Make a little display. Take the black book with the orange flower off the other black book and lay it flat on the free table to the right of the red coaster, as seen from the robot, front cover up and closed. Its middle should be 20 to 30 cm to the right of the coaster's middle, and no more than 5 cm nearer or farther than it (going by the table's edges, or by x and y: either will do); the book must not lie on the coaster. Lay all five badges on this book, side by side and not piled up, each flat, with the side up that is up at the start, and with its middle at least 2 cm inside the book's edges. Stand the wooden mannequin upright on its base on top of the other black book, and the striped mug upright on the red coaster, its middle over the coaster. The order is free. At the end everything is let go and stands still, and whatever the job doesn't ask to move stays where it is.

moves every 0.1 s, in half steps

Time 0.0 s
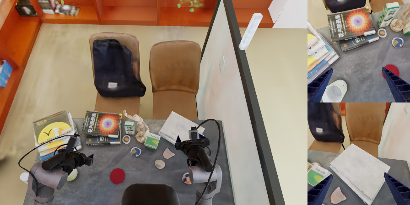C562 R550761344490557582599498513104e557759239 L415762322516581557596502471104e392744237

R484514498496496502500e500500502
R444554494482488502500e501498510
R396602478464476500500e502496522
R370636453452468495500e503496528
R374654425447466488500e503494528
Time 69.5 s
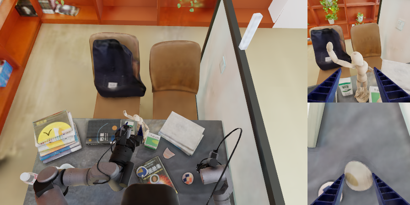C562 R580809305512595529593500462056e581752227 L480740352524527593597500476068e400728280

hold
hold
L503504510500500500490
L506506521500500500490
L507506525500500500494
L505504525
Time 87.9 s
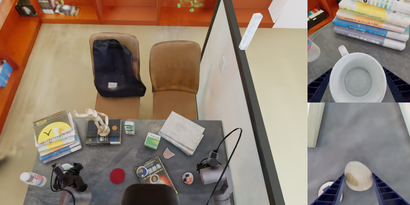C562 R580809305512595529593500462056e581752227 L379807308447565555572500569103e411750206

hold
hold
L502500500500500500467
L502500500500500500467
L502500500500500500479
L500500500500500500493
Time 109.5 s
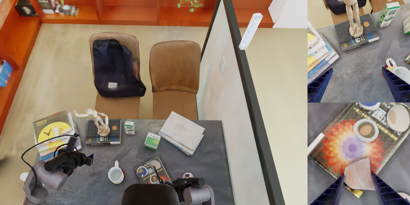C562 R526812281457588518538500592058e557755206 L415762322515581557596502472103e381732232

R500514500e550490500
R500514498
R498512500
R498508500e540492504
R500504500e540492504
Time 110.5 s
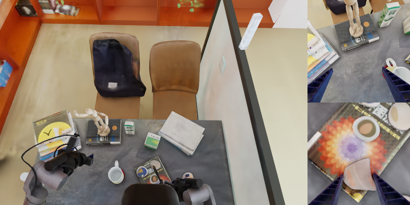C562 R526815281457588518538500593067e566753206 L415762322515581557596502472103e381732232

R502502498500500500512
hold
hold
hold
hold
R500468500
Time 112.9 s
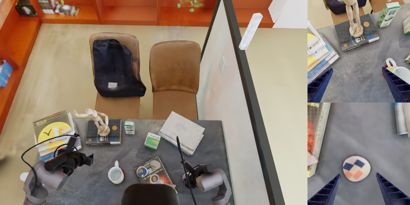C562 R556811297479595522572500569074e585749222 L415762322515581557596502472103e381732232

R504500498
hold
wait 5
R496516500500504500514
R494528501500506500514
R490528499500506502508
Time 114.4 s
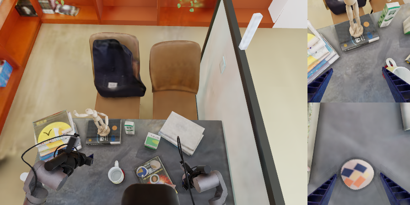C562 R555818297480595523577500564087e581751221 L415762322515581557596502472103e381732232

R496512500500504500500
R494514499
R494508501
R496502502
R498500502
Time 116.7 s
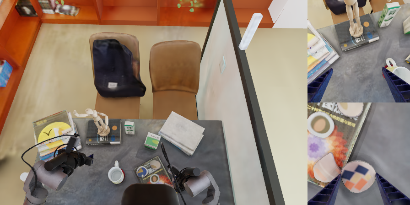C562 R535811293471593521558501581070e581751223 L415762322515581557596502472103e381732232

R356500439507442513490e497504512
R365496428507444513490e497504512
R383492427507450513490e497502510
R411492434505462511490e497502508
R448494458501478506490e499502506
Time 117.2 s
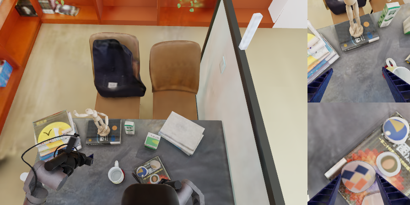C562 R506810277455589510522500598070e581752225 L415762322515581557596502472103e381732232

R482498484502490502490e500500504
R496498498
hold
hold
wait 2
R502508500
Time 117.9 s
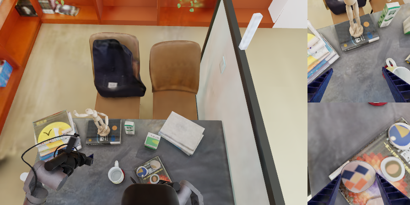C562 R504809275453588508517500598070e581752226 L415762322515581557596502472103e381732232

R502512500
R502514500
R500514500
R500514500
R500514498
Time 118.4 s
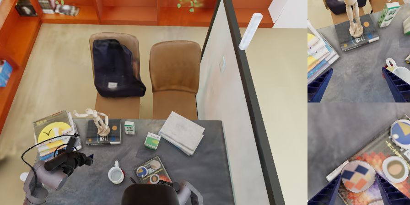C562 R504813275454588508517500598070e581752225 L415762322515581557596502472103e381732232

R500510500
R500504500
hold
hold
hold
R500502500498500500517
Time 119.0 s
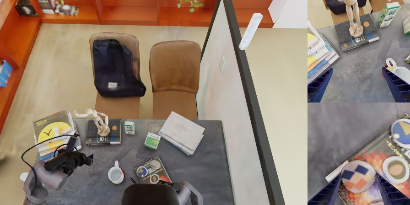C562 R504813275454588508517500598072e581752225 L415762322515581557596502472103e381732232

R500502500498500500517
R498500500500500500512
hold
hold
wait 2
R500468500
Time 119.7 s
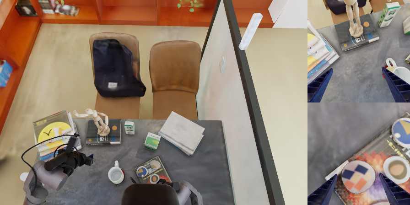C562 R504814275454588508517500598085e580752225 L415762322515581557596502472103e381732232

R500436500
R499452506
R499486506
R502500500
hold
R511496523502508498500e503500508
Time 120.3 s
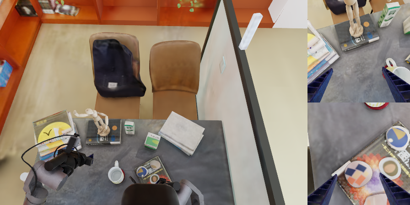C562 R504806275454588508517500599085e581752227 L415762322515581557596502472103e381732232

R535484584508526499500e507498529
R566458660516548500500e514492556
R592424718522566502500e517486578
R604382739527574511500e516480588
R607350727530574521500e517472584
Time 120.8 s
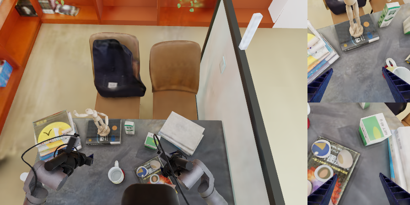C562 R523786322462581545566489575085e584749243 L415762322515581557596502472103e381732232

R601340693529566527500e516470574
R583356642525550525500e512472558
R553404584516530518500e508480535
R522460533507512507500e504492515
R507492507
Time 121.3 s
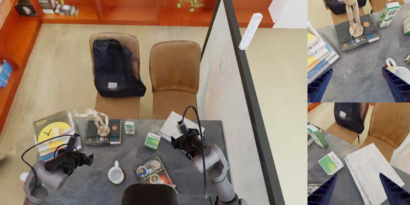C562 R537762347468567567587492549085e586744254 L415762322515581557596502472103e381732232

hold
hold
hold
hold
hold
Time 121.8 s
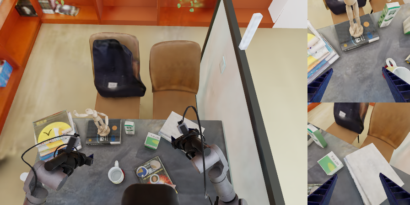C562 R537762347469567567587492549085e586744254 L415762322515581557596502472103e381732232

hold
hold
hold
hold
hold
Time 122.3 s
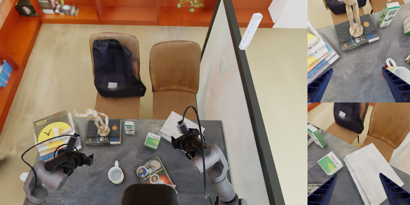C562 R538761347469567567587492549085e586744254 L415762322515581557596502472103e381732232

hold
hold
hold
hold
hold
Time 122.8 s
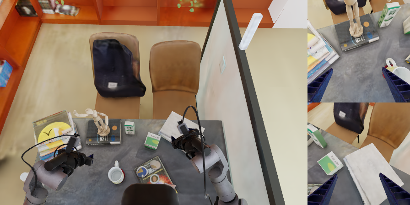C562 R538761347469567567587492549085e586744254 L415762322515581557596502472103e381732232

done
